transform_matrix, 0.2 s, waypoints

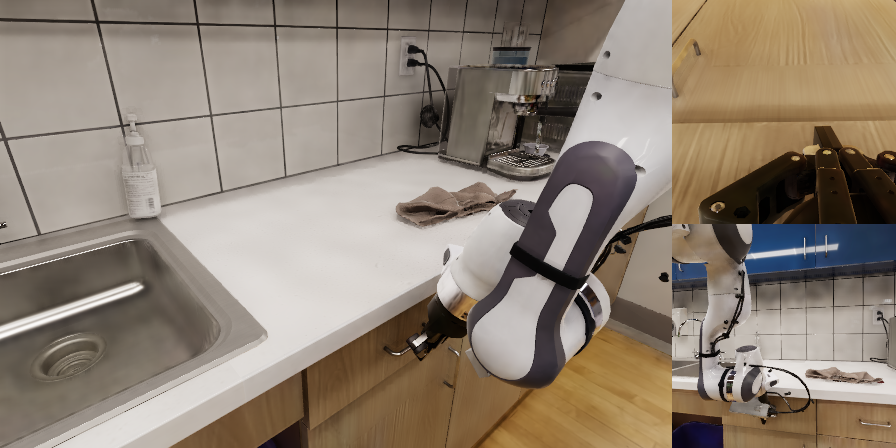R 598 -38 49, 40 -2 -92, 5 100 0, 0. Camera 282 413 542, 71 -58 -41, -64 -77 -1
matrix: -0.916 0.054 0.397 0.598 0.049 0.999 -0.023 -0.038 -0.398 -0.001 -0.918 0.049; gripper: 0.000

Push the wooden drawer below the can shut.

matrix: -0.910 0.057 0.412 0.612 0.053 0.998 -0.020 -0.034 -0.412 0.004 -0.911 0.052
